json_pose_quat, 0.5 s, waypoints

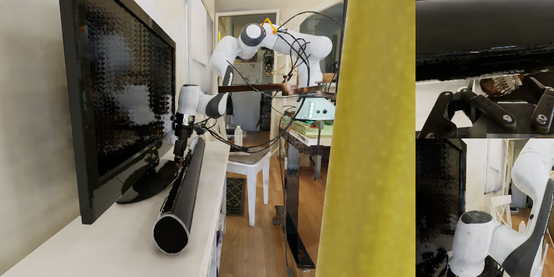R 635 279 12, 17 7 -98, 0 100 7, 88. Camera 403 1216 319, 10 -97 -21, -99 -10 0
{"arm": {"position": [0.635, 0.279, 0.012], "rotation": [0.085, 0.001, 0.996, 0.036], "gripper": 0.088}}

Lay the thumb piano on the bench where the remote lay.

{"arm": {"position": [0.636, 0.279, 0.014], "rotation": [0.086, -0.001, 0.996, 0.033], "gripper": 0.026}}
